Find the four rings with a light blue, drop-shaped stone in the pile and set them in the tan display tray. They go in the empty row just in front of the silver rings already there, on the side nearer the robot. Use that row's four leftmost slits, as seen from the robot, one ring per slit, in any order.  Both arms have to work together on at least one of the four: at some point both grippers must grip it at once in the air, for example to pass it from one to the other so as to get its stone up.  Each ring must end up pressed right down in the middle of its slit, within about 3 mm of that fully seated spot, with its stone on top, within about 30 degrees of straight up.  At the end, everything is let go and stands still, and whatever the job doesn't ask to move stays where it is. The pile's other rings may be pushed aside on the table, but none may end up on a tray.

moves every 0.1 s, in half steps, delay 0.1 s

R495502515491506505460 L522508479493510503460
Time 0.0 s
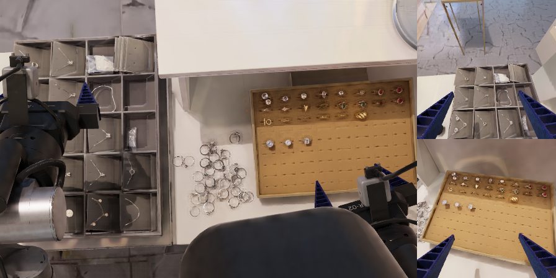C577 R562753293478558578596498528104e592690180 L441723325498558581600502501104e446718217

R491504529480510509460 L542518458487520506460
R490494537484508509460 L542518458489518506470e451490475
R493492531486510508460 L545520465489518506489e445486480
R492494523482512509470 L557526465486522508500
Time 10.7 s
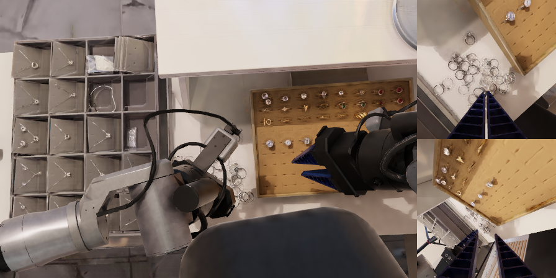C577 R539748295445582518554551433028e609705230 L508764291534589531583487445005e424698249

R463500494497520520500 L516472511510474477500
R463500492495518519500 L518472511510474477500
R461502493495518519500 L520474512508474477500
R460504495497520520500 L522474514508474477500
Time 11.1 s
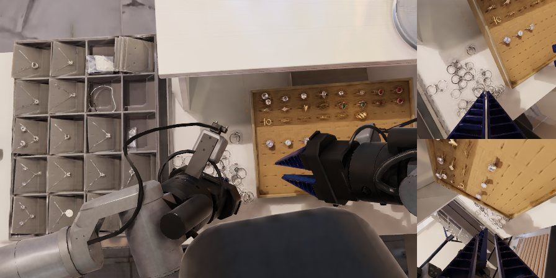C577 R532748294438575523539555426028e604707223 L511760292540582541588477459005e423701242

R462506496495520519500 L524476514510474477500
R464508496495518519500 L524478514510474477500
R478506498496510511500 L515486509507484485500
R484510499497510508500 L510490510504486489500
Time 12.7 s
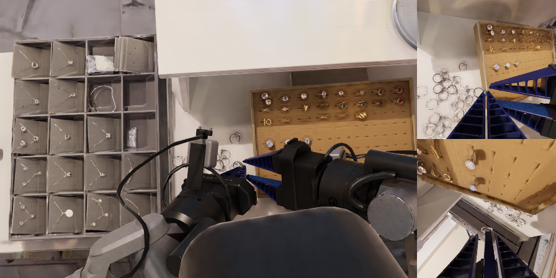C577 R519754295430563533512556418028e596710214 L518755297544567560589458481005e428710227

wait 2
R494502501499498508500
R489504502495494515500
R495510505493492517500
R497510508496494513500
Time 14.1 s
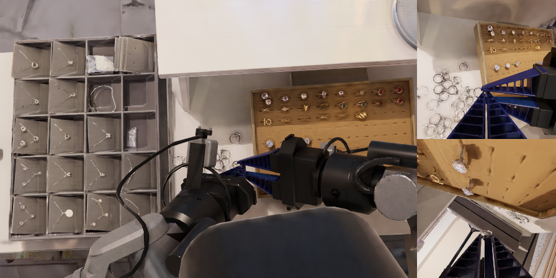C577 R516756296421556527510555417018e596711219 L518755297544566560589458481005e428710227

R498498500500500500494
R500498500500500500504
hold
hold
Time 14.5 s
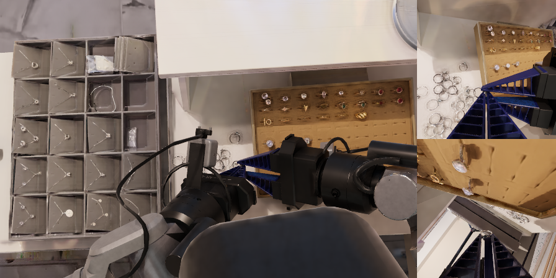C577 R516755296421556527510555417018e596711219 L518755297544566561589458481005e428710227

hold
hold
L500502498500500500514
L500502498500500500509
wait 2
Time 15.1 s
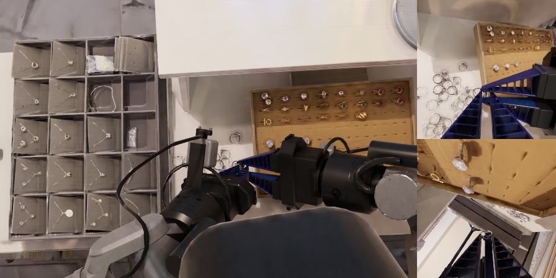C577 R516755296421555527510555417018e596711219 L518755297544566561589458481015e428710227

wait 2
L495492493
L490484486
R520496499505498485500 L484488487497506506500
R539490498509496471500 L483494491492512513500
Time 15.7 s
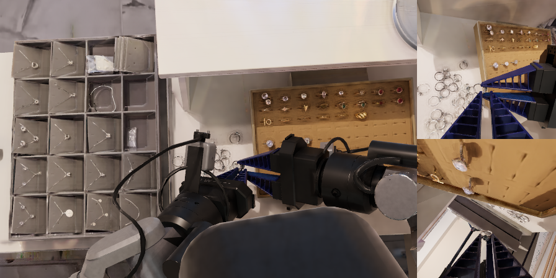C577 R518756296424559527512555417018e597711219 L517754294544568558589459480014e427709228

R546486502512496466500 L483500503493514517500
R548488506512496466500 L486506510493516515500
R547490508510494467500 L484516511493516515500
R549492510510492467500 L483516515493514517500
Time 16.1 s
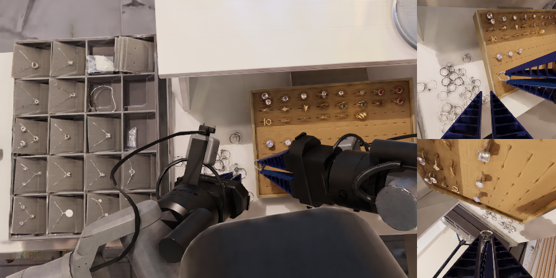C577 R528754297440574530529555422018e602708221 L514755294543576549590467472014e425706236

R549494512508492465500 L486516512491514517500
R547494512508492465500 L490516512493514515500
R525494508528456466500 L490516512493516515500
R506498501542422467500 L490518509491516517500
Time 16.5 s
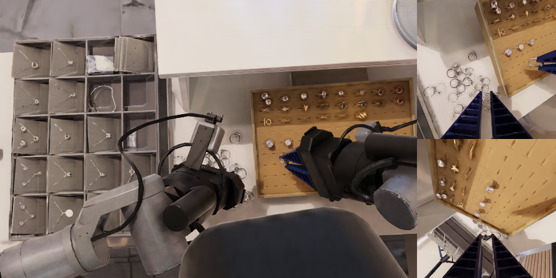C577 R537753299455584531555553436018e608705229 L512760295539583539590475464014e426702244

R498500500546412467500 L492516513493514517500
R496498499546410467500 L494518511493516515500
R518500503526444466500 L492518509491516515500
R541500509510480467500 L490518510491514517500
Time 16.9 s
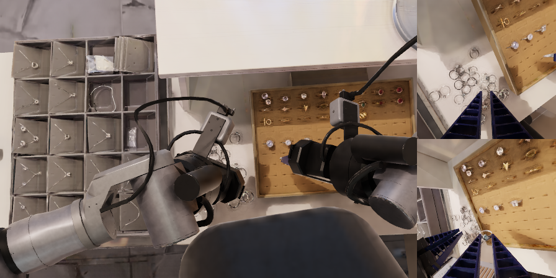C577 R538753299459586531589545493018e615699239 L510763297533590530588482456014e429699252

R547500512504490466500 L494518509491514517500
R546500514502490464500 L494520509491516517500
R546502514502490466500 L494520509491516517500
R544504514501490468500 L494518509493514515500
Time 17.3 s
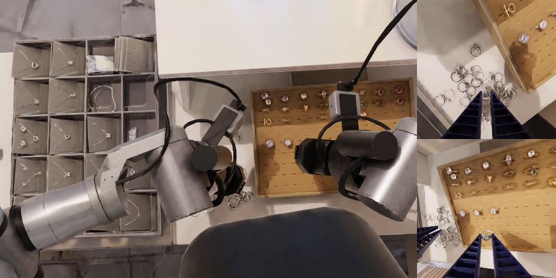C577 R548753302479593530598521500018e615697249 L510768298525595520584489447014e434697258

R529506509499494480500 L497510506496508510500
R521508510499494484500 L497508504497506508500
R525512510499494482500 L500510502495508507500
R521512510499496482500e497480540 L499510504495508507500
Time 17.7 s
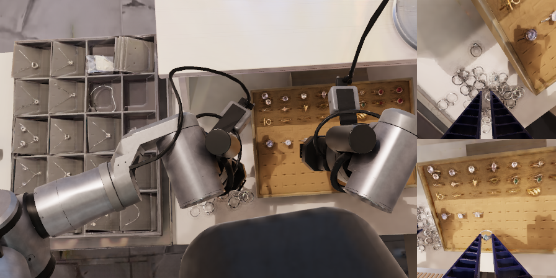C577 R554755304492595529600507505018e614695255 L509770298521597515581492443014e438695262

R515510507498496486500e500478538 L497508504497508508500
R511506506500496490500 L498504502499504506500
R506508503
R502512502
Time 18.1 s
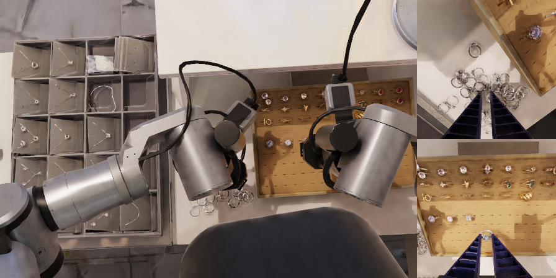C577 R556756304498596529600500507018e613693260 L509771299518597513580493440014e441695263

R499512504e506484513
R500514502e508480515
R503512507
R502508502
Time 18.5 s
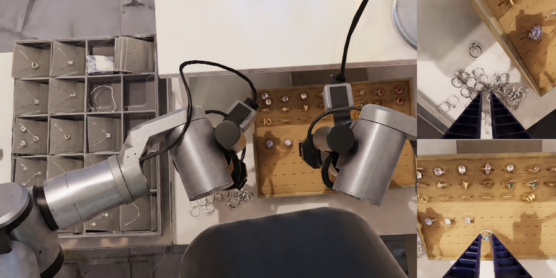C577 R556759305498596529600500507018e614691262 L509771299518597513580494440014e441695263

hold
hold
hold
R502508502502500500500 L500506500
R503514505504500501500 L498510502
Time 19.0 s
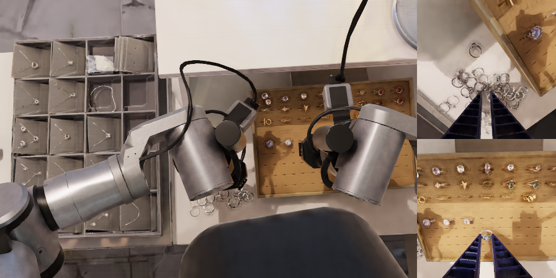C577 R556759305498596529600500507018e614691262 L509771299517598514580494440014e441695263

R504514499504500499500 L500510500
R505512497 L500512498
R499510494 L502512498
R499510496e504494503 L502512498
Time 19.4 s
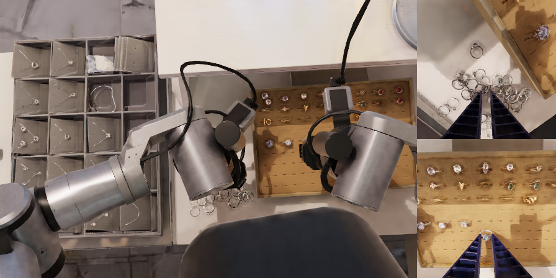C577 R556762306499595532600499508018e614692260 L509773299517598514580494440014e441695263

R500510498e503492507 L504512499
R503506505 L504512499
R502504502 L502508498498502500495
L500504498498502500495
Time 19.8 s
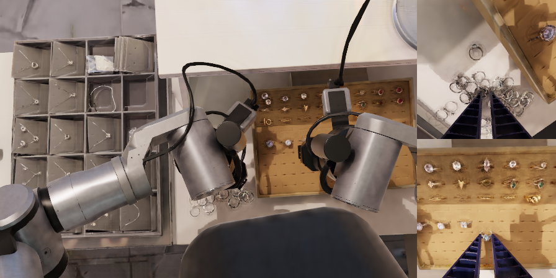C577 R556763306499595531600499507018e615691261 L509775299517598513580494440012e442696263

L502502498500500498495
L502500500500500498495
L500500498500500500495
hold
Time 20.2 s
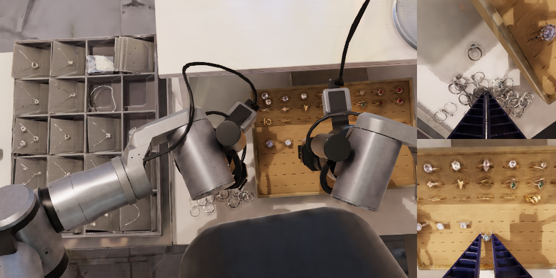C577 R556763306499595531600499507018e614691261 L509775299518598513580494440004e442696263

hold
hold
L500500500500500500507
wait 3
R500504500 L498494500
R500508502 L498488498
R500508502 L498486500
R500506500 L502484502
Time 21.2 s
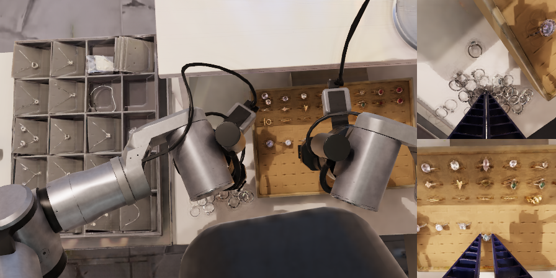C577 R556764306499595531600499507018e614691261 L509774299517598513580494440004e441695263

R500504500 L500486502
R500504500 L502484500
R498504500 L500486502
R498504500 L502490502
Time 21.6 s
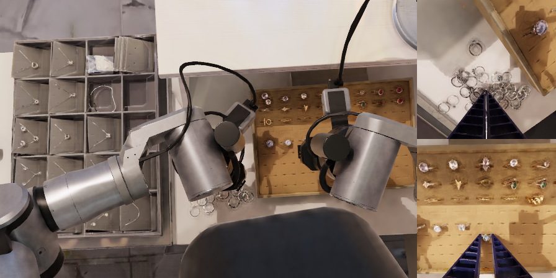C577 R556765306499595531600499507018e614691261 L508772298517598513580494440004e441695263

L502494502
L502496502
L502496502
L502498502
L502498502
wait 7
R500502500500500502514 L500494500501494492500
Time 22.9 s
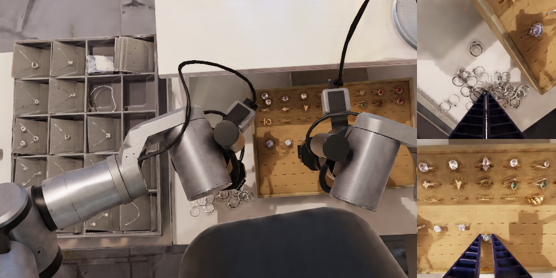C577 R556765306499595531600499507018e614691261 L508771299518598513580494440004e440695263

R500500500500500502510 L500488500503488482500
R502492498500502500506 L499486496501486480500
R509484495 L501486494501488480500
R501474492 L505486493504488478500
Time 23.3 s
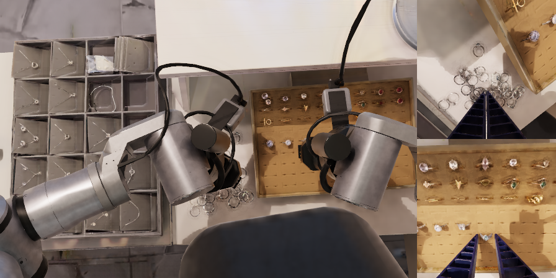C577 R556764305499595531600499507028e615691261 L509768299529594517583484447004e433696258

R500468490 L503488492503486480500
R492466488494510509500 L503488492501488480500
R484466489486520520500 L503486494501488480500
R479468492486526524500 L503488492501486480500
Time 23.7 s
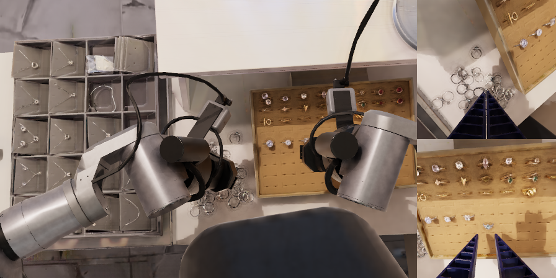C577 R555758303495596527600504502028e616689261 L509765299540589522585474453004e427697252

R475474492488526522500 L505488493503486480500
R471478489486526522500e507494497 L505488493503488480500
R466480488486526524500e505498497 L505488493501488480500
R468482495486526524500 L505488493501486480500
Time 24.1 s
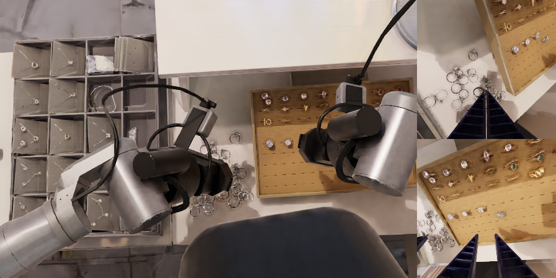C577 R549753301482597519595522479028e617689260 L511762298551581529584461461004e421699243

R465486492484526524500 L505488493503486480500
R465488492486526524500 L507488493503486480500
R465488490486526524500 L507490493501486480500
R465490490484526524500 L507490493501488480500
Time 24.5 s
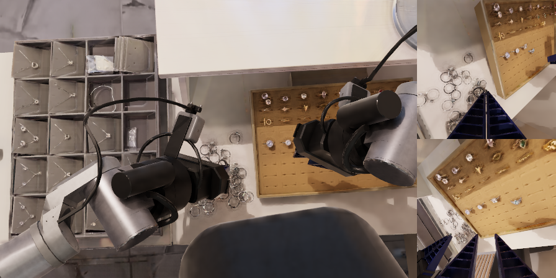C577 R542750299470594513586533462028e617690257 L512759297558573535581451468004e419701236

R463490494484526524500 L507490493501488480500
R463492494484526524500 L507490493501486480500
R463494492484526524500 L507490493503486480500
R463498492484526522500 L509492493503486480500
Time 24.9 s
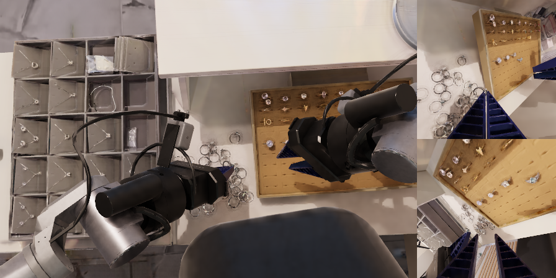C577 R534748297456589510571541443028e616694253 L514757297565563542576440474004e418703227

R463500492484526522500 L511492494501486480500
R461502493486526524500 L513492496502488478500
R462504496486526524500 L513494498501488480500
R480504497489516514500 L507502497500492490500
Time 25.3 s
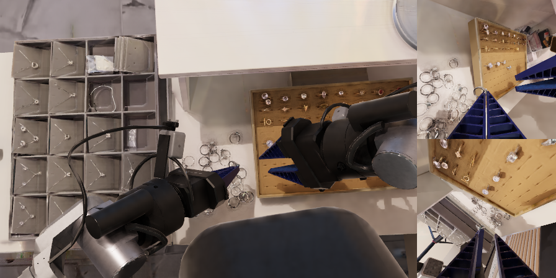C577 R526748296443582510551545427028e613699247 L516754296569552550568430479004e418705219

R484508497490512512500 L506502499500492490500
R482510501491516515500 L506502503502492488500
R482514499490516512500 L506506499500492488500
R490510498493510507500 L507506497499494494500
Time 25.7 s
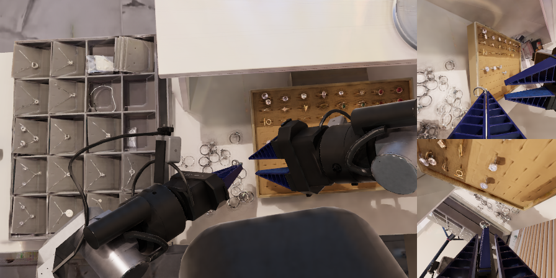C577 R522750296436576511538544419028e611702242 L517754297570545555563425481004e420707215

R492508501 L505504497
R492508499 L500502498
R492510501e487510496
R492510501e487510496 L501502496
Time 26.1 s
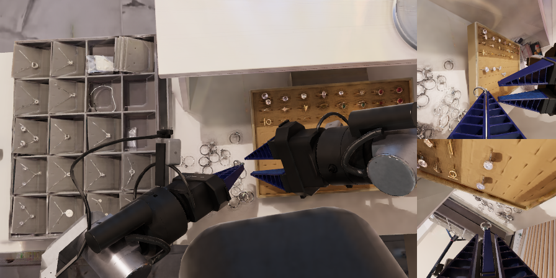C577 R520751296435575512535543417028e610704240 L518754297570544556562424483004e421708214

R492508501 L501502496
R494506501
R496504499
hold
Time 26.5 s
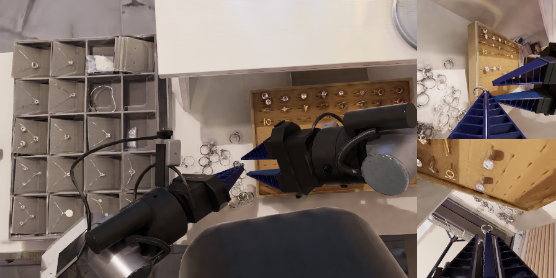C577 R519753296435575512535543417028e608705241 L518754297570544556562424483004e422708214

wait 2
R494504499494496497500
R492508501489492492500
R489506502487490492500
R489508502489490492500
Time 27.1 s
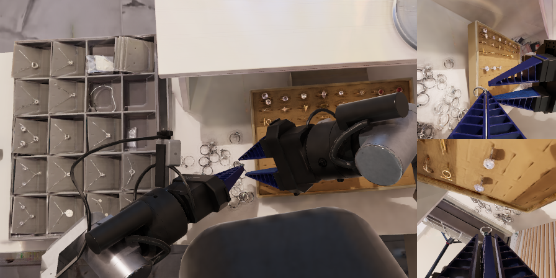C577 R518754296437578505539538416028e606705245 L518754297570545556562424483004e422708214

R493506503491492492500
R494504501494496497500
R494506501
R496506497500500500494
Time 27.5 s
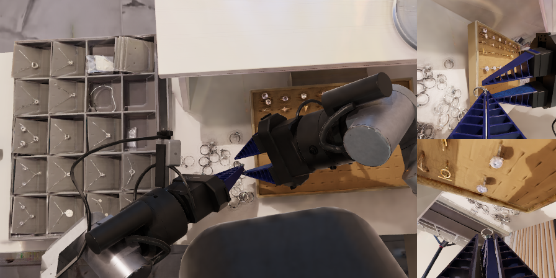C577 R516756296440580498544532416028e603705251 L518754297570545556562424483004e422708214

R498502500500500500494
R498498500500500500487
R498498500500500500487
R498498500500500500490
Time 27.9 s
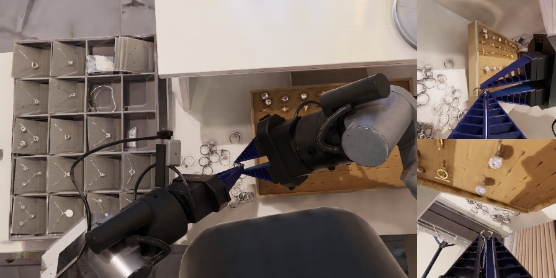C577 R516756297440580499544532416018e603705251 L518754297570545556562424483004e422708214

R498498500500500500491
R498498500500500500494
R498498500500500500494
R498498500500500500504
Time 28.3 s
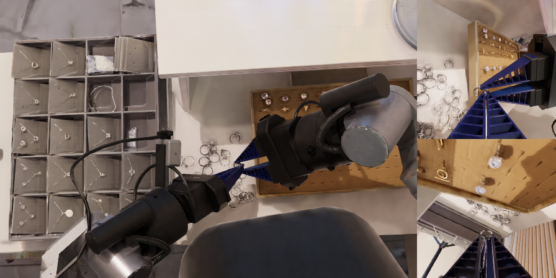C577 R516756297441580499544531416018e603705252 L518754297570545556562424483004e422708214

hold
hold
hold
L500500500500500500514
L500500500500500500510
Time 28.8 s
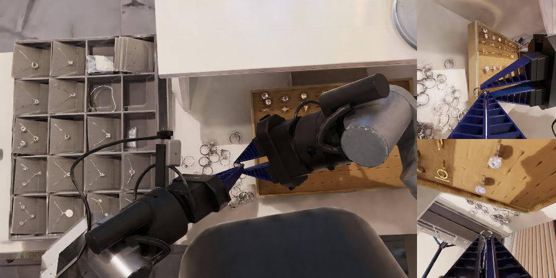C577 R516756296440580499544532416018e603705252 L518754297570545556562424483008e422708214

L500500500500500500505
hold
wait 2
L493496493
L484490487
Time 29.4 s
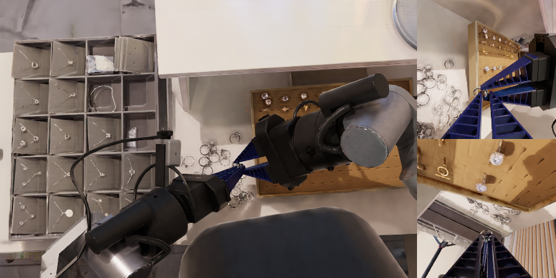C577 R516756296440580499544532416018e603705252 L518754296570545556562424483014e422708213

R516494503510488491500 L478492488489494506500
R530488505517476483500 L475498492475486514500
R534486504518470479500 L477500502473482518500
R534490504518470479500 L477506506475482518500
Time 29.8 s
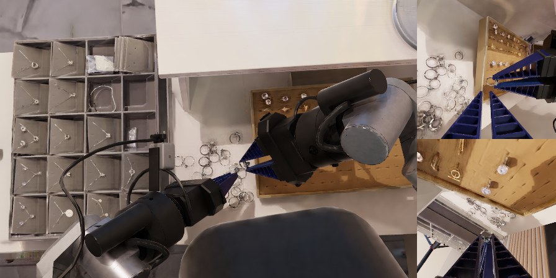C577 R520754297449586498558534426018e604702256 L513755294561559553570428500014e424709211

R536494504520470477500 L480510509475482518500
R538496504520470477500 L482512511475482518500
R536498504518470479500 L484512513475484518500
R536500504518472479500 L482514511474484520500
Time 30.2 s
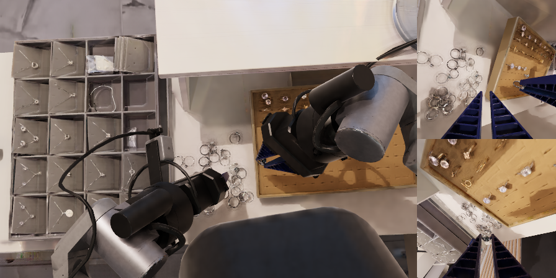C577 R528753299463593502577532445018e606698263 L509758294546576546577440523014e433714216

R538500504518472477500 L484516513474482520500
R538500504518470477500 L486518512474482520500
R535502506518470479500 L484518513474484520500
R536504504518470479500 L484518513474484520500
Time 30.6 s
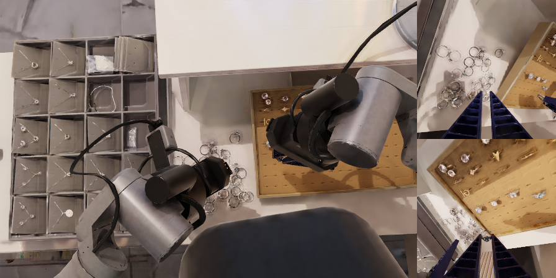C577 R535753300477597508591525466018e607693267 L506762295529590533580458543014e441715228

R538504504518470479500 L486520512472482520500
R537506506518470477500e513468520 L488522510472482520500e518476582
R535508506518472477500e512468522 L488522510472482520500e512468585
R534508506518472479500 L482522511476486522500
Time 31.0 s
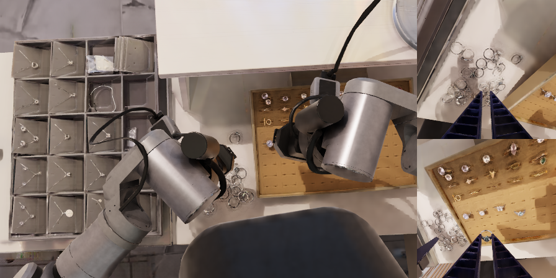C577 R543755302490598518598513488018e609689270 L504767296513598516578480560014e448712241

R520506501508482487500 L491512507486490512500
R516510501508484489500 L495510505486490510500e507476544
R517512505511482486500 L493514505484488511500e507468552
R516514501509484485500e500486512 L490512510485492514500
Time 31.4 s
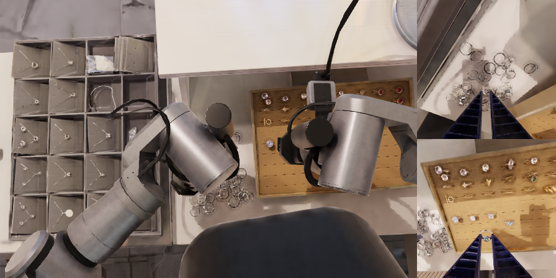C577 R547757303496597525600503502018e610687272 L503770296503600505574494567014e452708251

R508508501506490491500e502484514 L493508505490494509500
R506508503503494496500 L497502504495496503500
R504510503 L497500504e482478523
R506512503 L499498504e475474528
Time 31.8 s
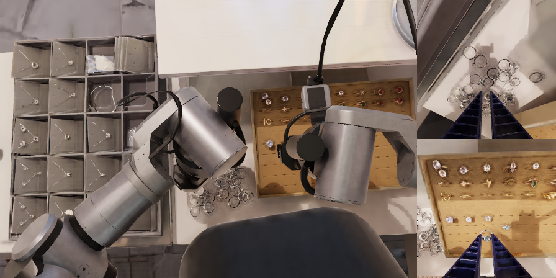C577 R547758304498596528600500507018e609686273 L503771296500600499572500569014e453705255

R506514501 L490500509
R504514501 L497500506
R502508498
R500504498 Le485482516
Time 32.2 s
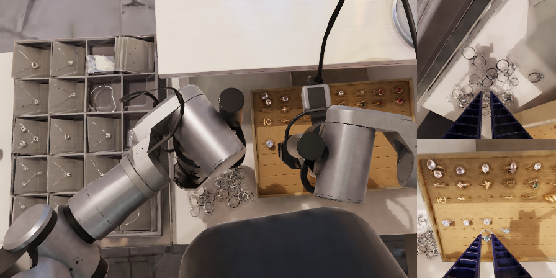C577 R547760305498596528600500507018e609686273 L503771297500600500572500569014e451703258

L498500502e485484516
L495500503
hold
hold
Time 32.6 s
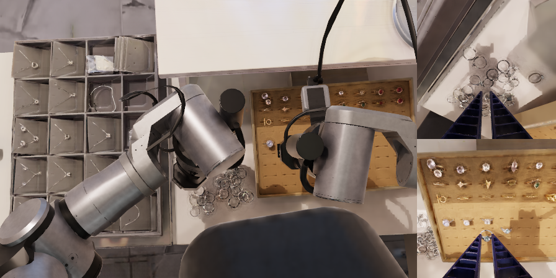C577 R547760304498596528600500507018e609686273 L502771297500600500572500569014e450701259

hold
hold
hold
hold
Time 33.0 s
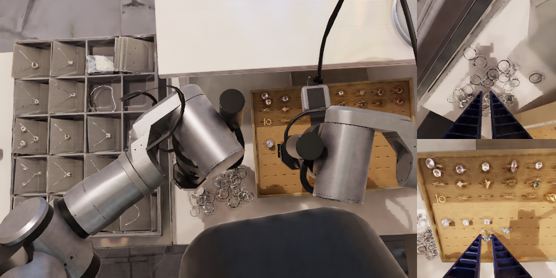C577 R547760304498596527600499507018e609686273 L502771297500600500572500570014e449701259

hold
R502504500 L494506501500510500500
R502508502 L490510500500518500500
R502508502 L488512500500518500500
R500508500 L492512499500510500500e483480517
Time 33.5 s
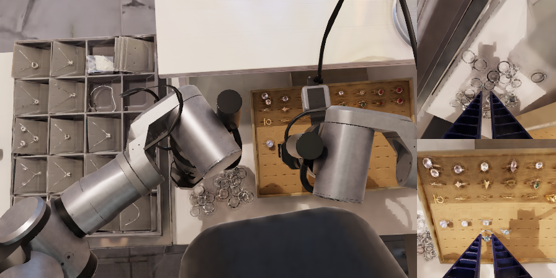C577 R548761305499596528600499507018e609686272 L501772297500600500577500563014e448700260

R501508496 L496512499e484478520
R499510496 L493512503
R498508500 L498512500
R499508504 L498512500
